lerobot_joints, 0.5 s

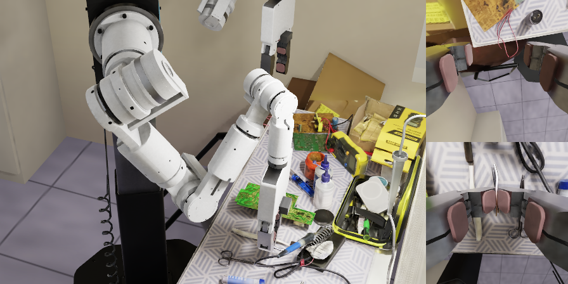R joints 121 -99 73 114 5 -147 -130, 321 -386 26, -3 2 -100, -48 -88 0, 15. L joints -137 -92 136 -106 -46 133 -33, 463 233 155, 0 0 -100, -64 -77 0, 101. Torso joints 362. Base. Camera 3 -1626 1310, 11 80 -60, 99 -14 0
{"right_j1.pos": 120.8, "right_j2.pos": -99.2, "right_j3.pos": 73.3, "right_j4.pos": 114.0, "right_j5.pos": 4.7, "right_j6.pos": -147.1, "right_j7.pos": -130.2, "right_grip.pos": 15, "left_j1.pos": -137.4, "left_j2.pos": -91.9, "left_j3.pos": 136.1, "left_j4.pos": -105.8, "left_j5.pos": -45.9, "left_j6.pos": 133.3, "left_j7.pos": -33.2, "left_grip.pos": 99, "t1.pos": 361.9, "forward.pos": 0.0, "left.pos": 0.0, "turn_left.pos": 0.0}

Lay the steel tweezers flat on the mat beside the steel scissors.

{"right_j1.pos": 120.4, "right_j2.pos": -99.1, "right_j3.pos": 73.2, "right_j4.pos": 113.9, "right_j5.pos": 4.7, "right_j6.pos": -146.7, "right_j7.pos": -130.2, "right_grip.pos": 15, "left_j1.pos": -137.4, "left_j2.pos": -91.9, "left_j3.pos": 136.1, "left_j4.pos": -105.8, "left_j5.pos": -45.9, "left_j6.pos": 133.3, "left_j7.pos": -33.2, "left_grip.pos": 99, "t1.pos": 361.9, "forward.pos": 0.0, "left.pos": 0.0, "turn_left.pos": 0.0}
